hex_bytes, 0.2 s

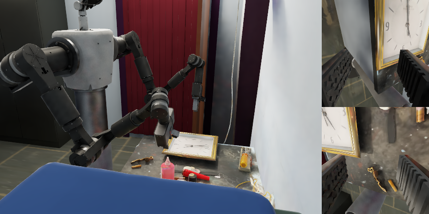R 28 516 976, 11 89 44, -28 45 -85, 45. L 203 524 1403, -13 86 -49, -25 -51 -82, 46. Camera 685, 0 34 94, 100 0 0

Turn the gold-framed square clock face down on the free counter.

8357A987485580E7ED74180A7FE85B79E8077FD739
